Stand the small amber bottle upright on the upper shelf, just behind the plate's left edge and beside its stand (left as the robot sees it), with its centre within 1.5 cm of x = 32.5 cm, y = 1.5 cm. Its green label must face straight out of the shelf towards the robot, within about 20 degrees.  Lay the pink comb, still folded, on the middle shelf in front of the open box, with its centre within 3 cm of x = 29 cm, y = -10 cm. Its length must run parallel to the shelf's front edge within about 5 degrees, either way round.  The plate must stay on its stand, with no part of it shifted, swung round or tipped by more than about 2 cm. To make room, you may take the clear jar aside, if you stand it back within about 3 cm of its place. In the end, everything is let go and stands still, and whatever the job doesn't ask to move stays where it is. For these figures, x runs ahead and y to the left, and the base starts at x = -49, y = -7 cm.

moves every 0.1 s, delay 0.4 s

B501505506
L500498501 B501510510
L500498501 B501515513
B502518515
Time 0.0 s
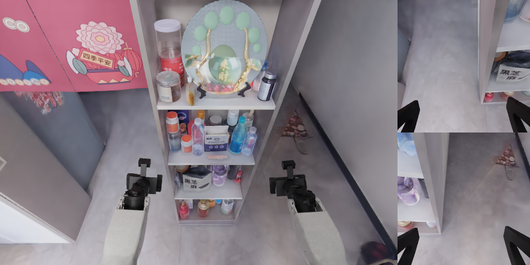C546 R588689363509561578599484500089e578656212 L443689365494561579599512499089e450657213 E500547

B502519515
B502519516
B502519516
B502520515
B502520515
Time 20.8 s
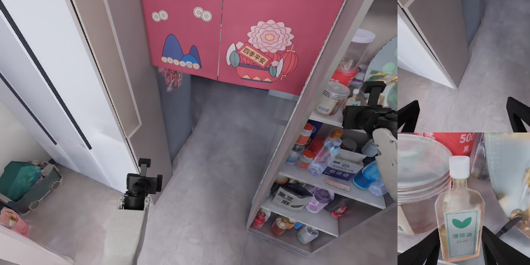C546 R627606376528544585596483477043e632630234 L445686364494561579599512498089e451654212 E500547

R504499506503507504500
R505498507504507503500
R504501506506507501500
R504501505508506499500e497503499
R505502504508505498500e499502497
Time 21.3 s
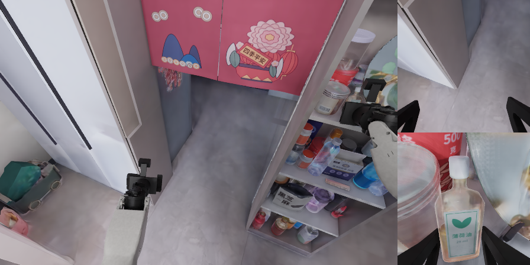C546 R629606380534544583593493465043e631630239 L445686364494561579599512498089e451654212 E500547

R507502503507505497500
R506503503507505497500
R503504504507504497500
R502506504507503497500e484512497
R504504503507503497500e480514497
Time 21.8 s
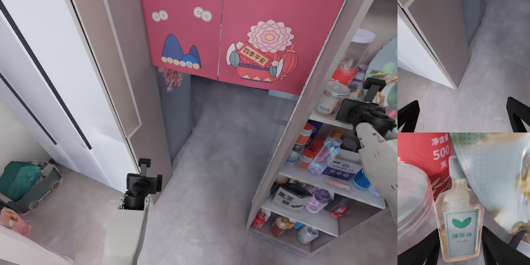C546 R632605383543532584590497456043e627632240 L445686364494561579599512498089e451654212 E500547

R503506503508503498500
R503507504508503498500
R505504503506502497500e487508497
R505503502505502497500e485509498
R501505500503501500500
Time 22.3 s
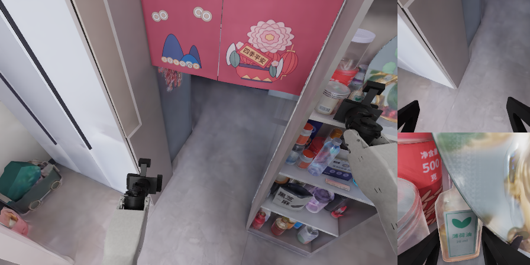C546 R633605385550518585586499450043e622635239 L445686364494561579599512498089e451654212 E500547

R500506499
R502504499
R501503499e489506499
R501503499e489506499
R499504499
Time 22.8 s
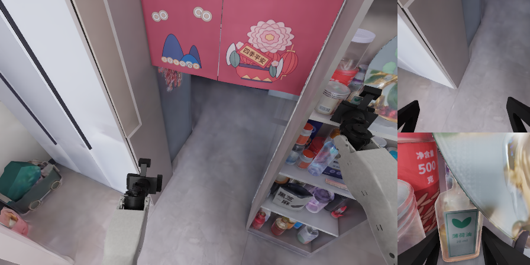C546 R634607386552510585585500447043e617638239 L445686364494561579599512498089e451654212 E500547

R498504499
R501502499
R501502499
R501502499
hold
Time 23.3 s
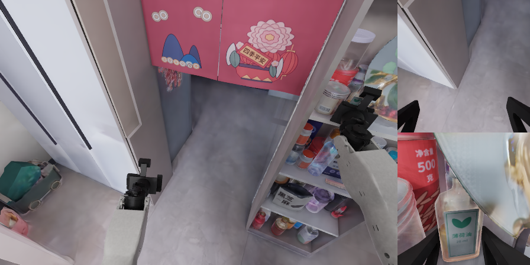C546 R634607386552510585585501448043e615640239 L445686364494561579599512498089e451654212 E500547

hold
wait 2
R500501500500500500514
R499500500500500500506
hold
hold
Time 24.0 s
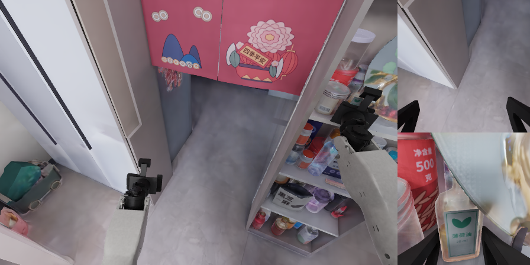C546 R635607386552510585585501448043e615640238 L445686364494561579599512498089e451654212 E500547

Re490505501
Re488506501
R497501498
R496500496
R496499492
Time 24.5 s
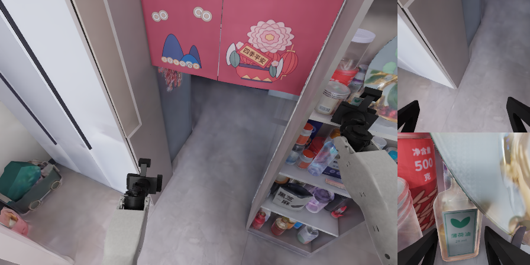C546 R635606386552509585585500448049e615640238 L445686364494561579599512498089e451654212 E500547

R495498490
R493498485e486509489
R491498481e483511486
R484498476
R480498473
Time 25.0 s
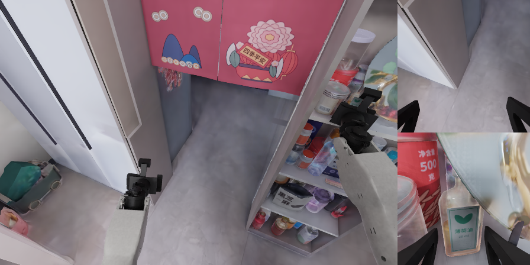C546 R633606384552509585585501448049e612642236 L445686364494561579599512498089e451654212 E500547

R484493473
R487492477e479511485
R491493482e476511489
R491496486
R491498489
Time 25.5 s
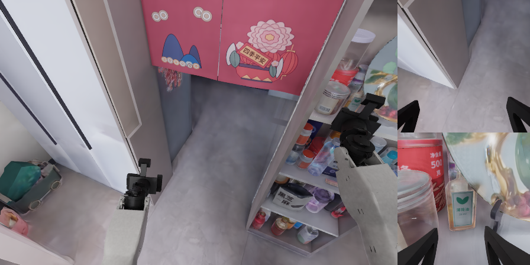C546 R626604372552509585585501448049e607646229 L445686364494561579599512498089e451654212 E500547

R496497490
R498496492e485505496
R499497493e483506497
R497498493
R495499493
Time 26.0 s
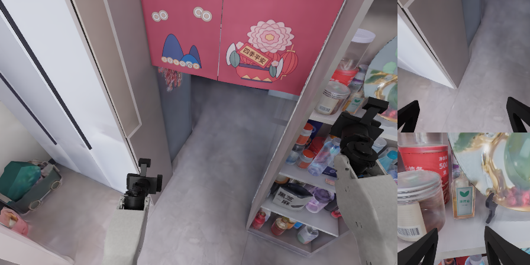C546 R621601365552509585585501448049e601649225 L445686364494561579599512498089e451654212 E500547

R497498493
R499498496
R501499498e490503499
R502500499e490503500
hold
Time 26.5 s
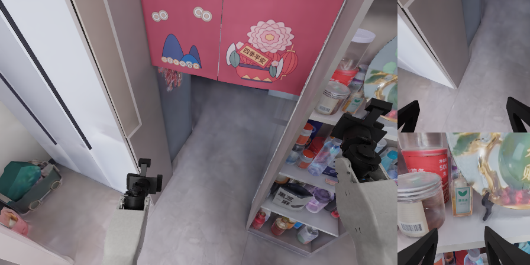C546 R620599362552509585585501448049e597650223 L445686364494561579599512498089e451654212 E500547

hold
hold
hold
hold
hold
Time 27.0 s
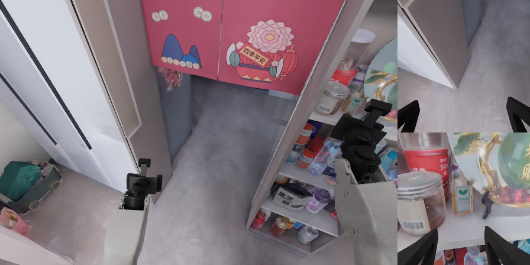C546 R620600362552509585585501448049e595650223 L445686364494561579599512498089e451654212 E500547

hold
hold
hold
hold
hold
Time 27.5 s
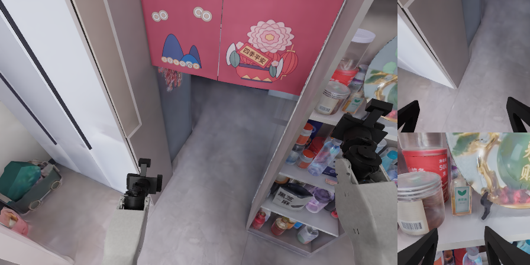C546 R620599362552509585585500447049e595651223 L445686364494561579599512498089e451654212 E500547

hold
hold
hold
hold
hold
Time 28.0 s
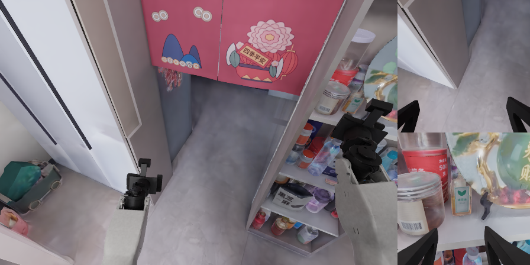C546 R620599362552509585585500447049e595651223 L445686364494561579599512498089e451654212 E500547

hold
hold
hold
hold
hold
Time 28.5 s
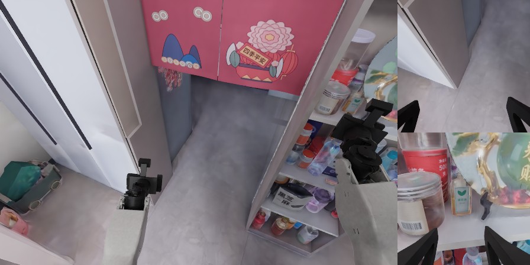C546 R620599362552509585585500447049e595651223 L445686364494561579599512498089e451654212 E500547

done
